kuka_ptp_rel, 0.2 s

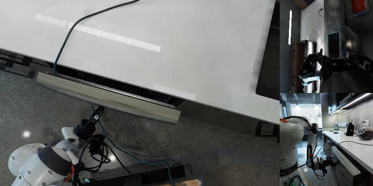R joints 43 76 -2 -106 -85 65 105, 466 40 -109, 55 -71 44, 45 -19 -87, 88. Camera 327 -85 1074, 14 -3 -99, -17 -99 0

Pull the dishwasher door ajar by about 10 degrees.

PTP_REL {A1 0.41, A2 0.32, A3 0.57, A4 -0.23, A5 0.63, A6 -0.44, A7 0.38}
GRIP(88.4)
